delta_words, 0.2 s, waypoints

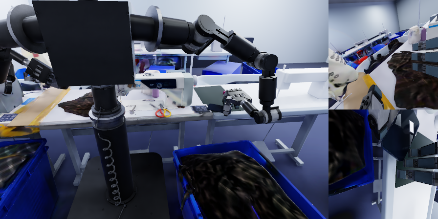R 420 588 1024, 0 100 5, -55 4 -83, 53, tips -106 -51 140, -136 -142 124, -100 -149 125, -63 -152 125. L -754 423 1159, -9 36 93, 99 -3 11, 114, tips -112 41 144, -161 174 130, -135 196 130, -109 215 121. Camera 621, 0 49 87, 100 0 0

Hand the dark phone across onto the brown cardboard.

R right 1 up 12 tipleft 1 close 2t500500500i500500500m500500500r500500500 Lt500500500i500500500m500500500r500500500
